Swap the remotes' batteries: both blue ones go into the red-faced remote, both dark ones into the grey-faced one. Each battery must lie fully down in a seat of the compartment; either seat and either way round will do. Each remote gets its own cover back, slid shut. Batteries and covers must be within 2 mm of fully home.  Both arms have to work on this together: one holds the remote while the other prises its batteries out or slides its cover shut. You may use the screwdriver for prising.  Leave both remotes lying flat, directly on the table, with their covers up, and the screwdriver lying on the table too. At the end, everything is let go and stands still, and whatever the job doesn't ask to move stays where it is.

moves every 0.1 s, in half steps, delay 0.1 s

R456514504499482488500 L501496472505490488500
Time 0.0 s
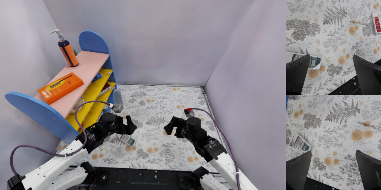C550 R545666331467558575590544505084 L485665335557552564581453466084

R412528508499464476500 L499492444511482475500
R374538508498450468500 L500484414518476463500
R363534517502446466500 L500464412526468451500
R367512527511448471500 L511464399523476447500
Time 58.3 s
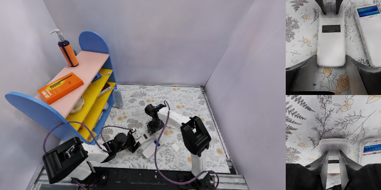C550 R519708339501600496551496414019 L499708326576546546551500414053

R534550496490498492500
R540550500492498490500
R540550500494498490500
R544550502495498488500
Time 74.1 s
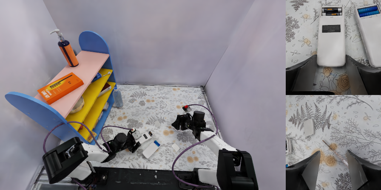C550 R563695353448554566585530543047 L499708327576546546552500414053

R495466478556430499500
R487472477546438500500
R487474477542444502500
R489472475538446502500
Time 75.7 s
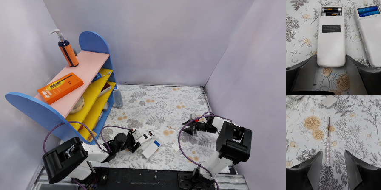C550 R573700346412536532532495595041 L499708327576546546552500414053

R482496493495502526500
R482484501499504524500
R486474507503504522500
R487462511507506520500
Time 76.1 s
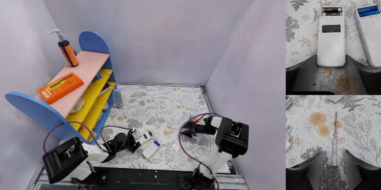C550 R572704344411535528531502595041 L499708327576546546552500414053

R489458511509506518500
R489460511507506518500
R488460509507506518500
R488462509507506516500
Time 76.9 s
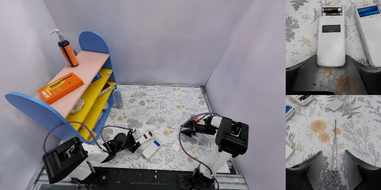C550 R571700345409527531533503594041 L499708327576546546552500414053

R500494502
hold
hold
R502504500
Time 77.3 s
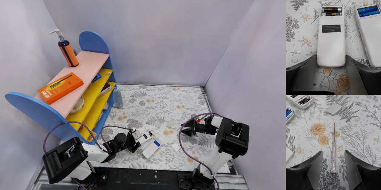C550 R571699345409526532533501594041 L499708326576546546552500414053

R502504500
R502504500
R502504498
R500504498
R500506498
R500506498
R500506498
R500506498
R500506498
R500504498
R498518502500502498500
R496530508502504496500
R496532506
R492532504
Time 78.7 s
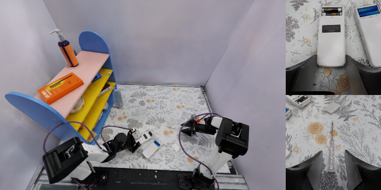C550 R571702346409526533535500594041 L499708326576546546552500414053

R492528506502504498500
R488530503
R488522499
R488516501
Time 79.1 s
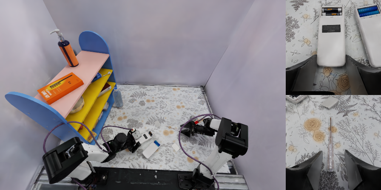C550 R571705346410527535536500593041 L499708326576546546552500414053

R488516499
R484520493
R482520491498500500500
R484518491
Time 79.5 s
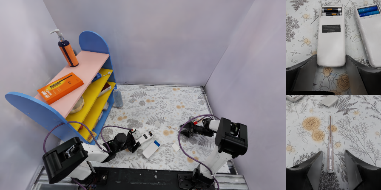C550 R570707346411527536537500593041 L499708326576546546552500414053

R486512495
R490506498
R492502498
R492502496
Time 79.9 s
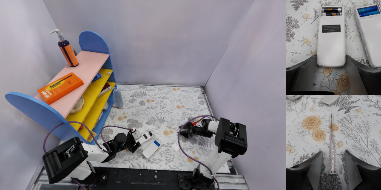C550 R569708346411527536538500593041 L499708326576546546552500414053

R492502494
R490502494
R492502494
R494500496
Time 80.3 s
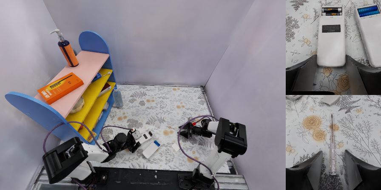C550 R568709346411527536537501593041 L499708326576546546552500414053

hold
hold
hold
hold
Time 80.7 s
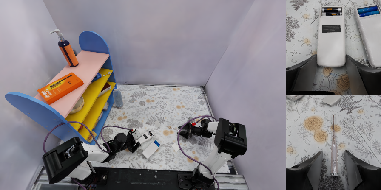C550 R568709345411527536537500593041 L499708326576546546552500414053

hold
hold
R500500500500500500460
R500500500500500500460
R500500500500500500474
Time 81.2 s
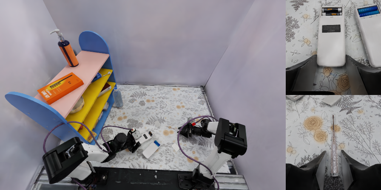C550 R568709345411527536537500593019 L499708326576546546552500414053

R500500500500500500489
R500500500500500500489
R500500500500500500489
R502482504506500498490
R504464508514500495490
R504450510520500491490
R504444510522500491490
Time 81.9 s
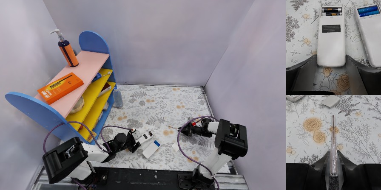C550 R569704347411528537537494593012 L499708326576546546552500414053

R504446508520500491490
R504450508518500493490
R504452510518500493490 L500498502508498506490
R507450514520500491490 L498498502519496511490
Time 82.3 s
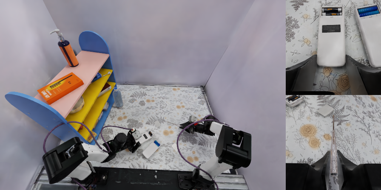C550 R569697348413528540536482591012 L499708327576546546552500414053

R498458504501512488490 L498496502525496515490
R488466495483522483490 L498494502529498517490
R471472479469530479490 L496492502529498517490
R463478474461536478490 L496492500529498517490
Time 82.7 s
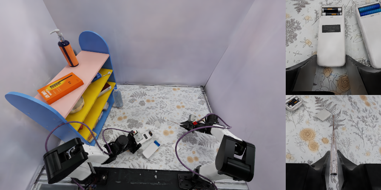C550 R567689347416533544538477590012 L499708326573546551552511415053

R463488472451546474490 L496490500531498517490
R464496470445556473490 L496490500531498517490
R458494470440560469490 L498490500531498517490
R454492466438566467490 L498490502531498517490
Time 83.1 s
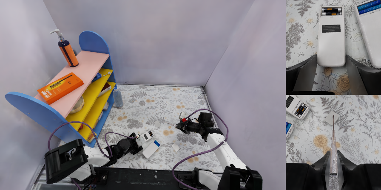C550 R555684340430554547548487587012 L499707325569544557550528418053

R451482474440564465490 L500492498529500517490
R451470484446564465490 L502496496527500515490
R455470490450562464490 L500496498519500511490
R457480490450562462490 L498498500512500507490
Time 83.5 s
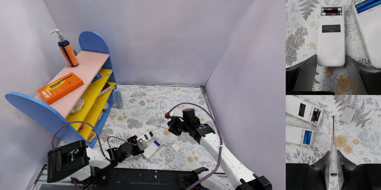C550 R541678334448575541562500578012 L500707325566542562547541422053

R462486492454556464490 L496500500506500504490
R464486494460550466490
R468486498464546468490
R468488498466542470490
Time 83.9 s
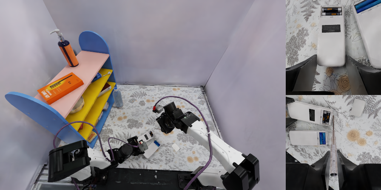C550 R531675332467589531575505565012 L500707325566541562547542422053

R466492506471538471490
R466498510475534473490
R477510511481524477490
R488518509485516481490
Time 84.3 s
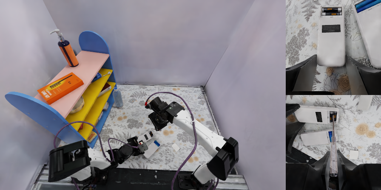C550 R523674333479595522583506555012 L500706325566541563546543423053

R500526508489510483490
R503526512493508486490
R501528516495504486490
R499530516495504488490
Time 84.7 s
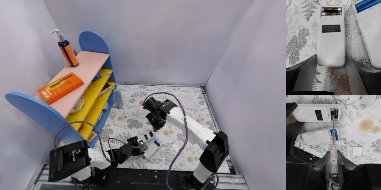C550 R522677332485598516586504551012 L500706325566541563546544423053

R501522518498502490490
R501514518502502492490
R501504516504502494490
R501502516504502494490
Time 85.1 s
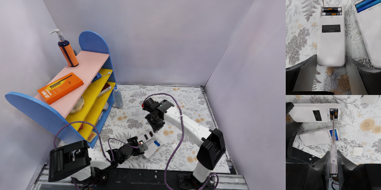C550 R522680332488598513586504551012 L500706325566541563547544423053

R501502516504502494490
R501502516504502496490
R501502516
R500502510
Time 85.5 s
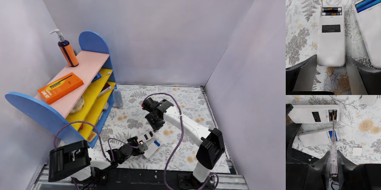C550 R522680333489598514586502551012 L500706325566541563547544423053

R500502508
R500500504
hold
hold
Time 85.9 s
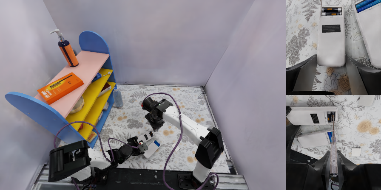C550 R522681334490598515586501551012 L500706325566541563547544423053

R500504500498500498490
R500508500
R500512500
R500514498496500496490
R500512498
R500510498
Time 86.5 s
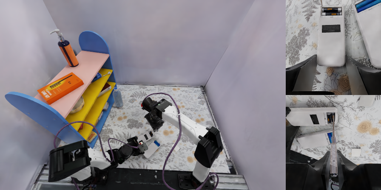C550 R522682334492599513586500550012 L500706325566541563547544423053

R500504498
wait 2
R498500500
R496500504502500502490
R496500506
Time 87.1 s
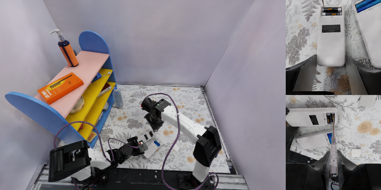C550 R522683335492599513586500550012 L500706325566541563547544423053

R496500508504500504490
R494500510
R494500510504500504490
R494500510504500504490
R494500510504500504490
R494500510504500504490
R494500508
R496500506
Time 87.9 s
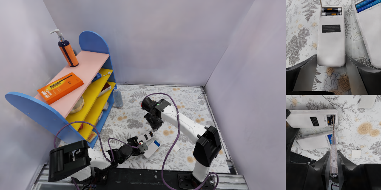C550 R521683335491599515586501550012 L500706325566541563547544423053

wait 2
R494502506502500504490
R490502510504500504490
R489508513504500504490
R489512513
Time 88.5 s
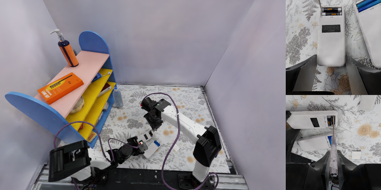C550 R521683336490598515586501550012 L499706325565541564547544424053

R489518515 L504502498
R489524515 L504500498
R489526513 L504500498
R491528512 L506500496
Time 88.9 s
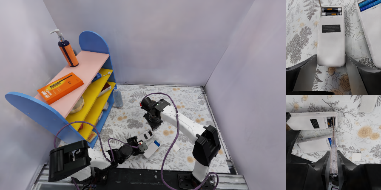C550 R520684337490598516586501550012 L499706325564541565548545424053

R492522510 L506500496
R494518508 L506502496
R494516508 L506500496
R494516508 L506500496
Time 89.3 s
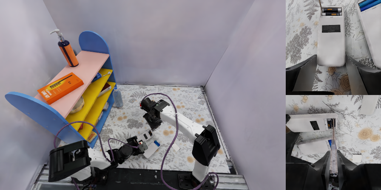C550 R520685337490598516586501550012 L499706325564541565548545424053

R494516506 L506500496
R494514508 L504500498
R494514506 L504500498
R494510506 L506500496
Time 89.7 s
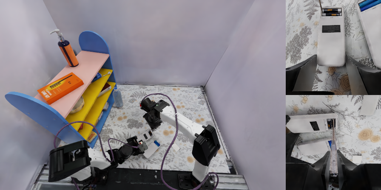C550 R520686337490598516586501550012 L499706325564541565548545424053

R494510506 L506500496
R496508506 L506500496
R496508504 L504500496
R496508504 L506500496
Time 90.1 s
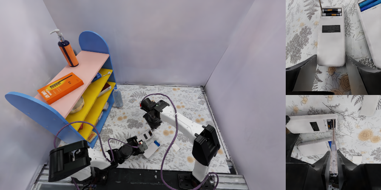C550 R520686338489598516586501550012 L499706325564541565548544424053

R498506504494498496490 L506500496
R498504502486498493490 L506500496
R496502504481498489490 L506500496
R496502504479498487490 L506500496
R498502504477498487490 L504500496
R500502504477498487490 L504500496
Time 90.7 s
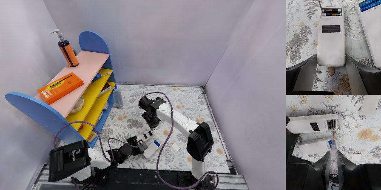C550 R518686339495599510586499550012 L499706326564541565549543424053

R500500504477498487490 L504500496
R500500504477498487490 L504500496
R500502506480498491490 L504500496502506502490
R498502506484500493490 L504500496502506504490
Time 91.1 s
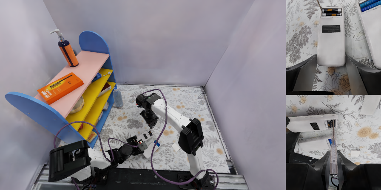C550 R517685341501600501586499551012 L499706326564541565549543424053

R498504508488500495490 L504500496502506504490
R498504508490500496490 L504500496502506504490
R498504506492500498490 L504500496502506504490
R500504504494500500490 L504500496502506504490
